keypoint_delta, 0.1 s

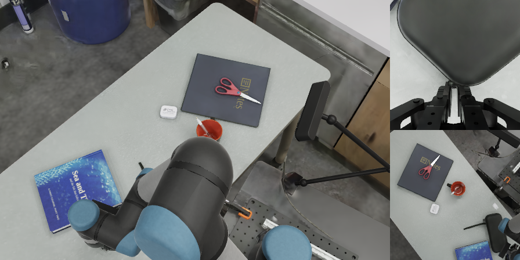R -272 1274 346, 0 100 1, 94 0 -35, 7. Camera 1304, 0 86 51, 100 0 0

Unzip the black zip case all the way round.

R497501504507500498494500498
